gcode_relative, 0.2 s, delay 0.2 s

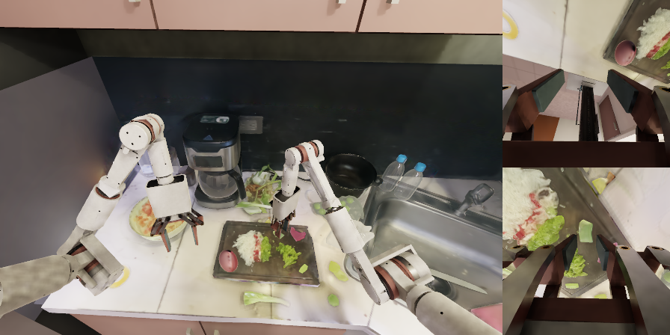R 549 -102 204, 0 0 -100, 69 -72 0, 30. L 421 182 326, -25 -7 -97, 28 -96 0, 63. Base. Camera 112 1 843, 77 0 -64, 1 -100 0

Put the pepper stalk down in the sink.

T1 G91 G1 X5.0 Y2.0 Z7.6 A0.3 B-0.7 C-0.9 S28.7
T2 G91 G1 X0.0 Y0.0 Z0.0 A0.0 B0.0 C0.0 S63.5
